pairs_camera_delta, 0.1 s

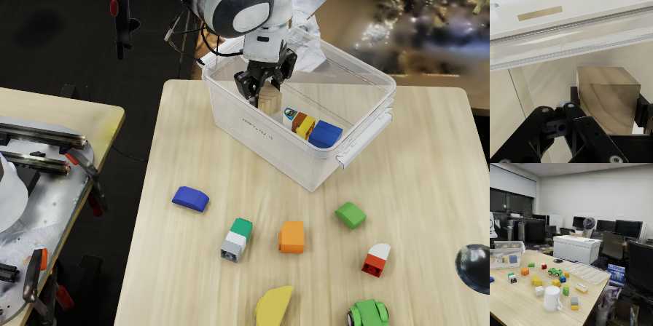R 42 -139 1077, -1 60 80, 81 -46 36, 52. Camera 817, 0 -61 -79

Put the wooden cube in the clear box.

position x=+1 y=+2 z=+5 rotation rx=-0.4 ry=+0.1 rz=+0.2 grip=-40
